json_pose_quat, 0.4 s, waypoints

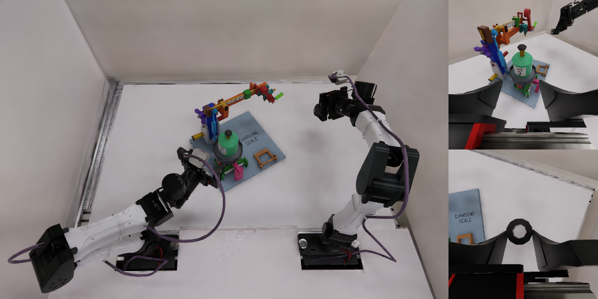R 464 -334 151, 74 32 -59, 36 -93 -5, 56. L 233 88 196, 84 -54 -5, -54 -84 -1, 91. Camera -169 41 950, 50 1 -87, -1 -100 -1
{"right": {"position": [0.464, -0.334, 0.151], "rotation": [0.104, -0.879, -0.155, -0.438], "gripper": 0.056}, "left": {"position": [0.233, 0.088, 0.196], "rotation": [0.193, 0.694, -0.208, 0.661], "gripper": 0.091}}

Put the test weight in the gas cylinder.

{"right": {"position": [0.401, -0.284, 0.223], "rotation": [0.165, -0.832, -0.266, -0.459], "gripper": 0.015}, "left": {"rotation": [0.193, 0.694, -0.208, 0.662], "gripper": 0.093}}
